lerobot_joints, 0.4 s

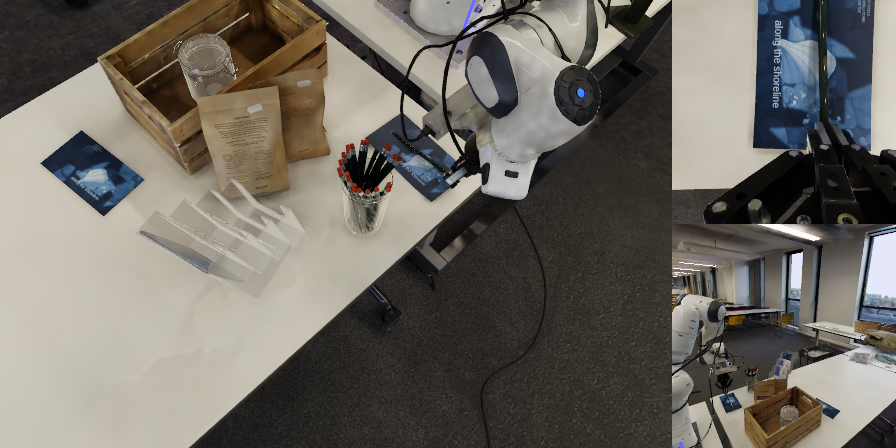R joints 19 23 29 -137 -35 136 -12, 290 291 31, -1 -35 -94, -100 0 1, 5. Camera 789 527 827, -31 -34 -89, -74 67 1
{"j1.pos": 19.1, "j2.pos": 22.5, "j3.pos": 29.1, "j4.pos": -137.2, "j5.pos": -34.8, "j6.pos": 135.7, "j7.pos": -11.6, "grip.pos": 6}

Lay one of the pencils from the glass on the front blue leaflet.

{"j1.pos": 20.1, "j2.pos": 25.0, "j3.pos": 28.6, "j4.pos": -135.2, "j5.pos": -36.4, "j6.pos": 135.9, "j7.pos": -9.4, "grip.pos": 0}
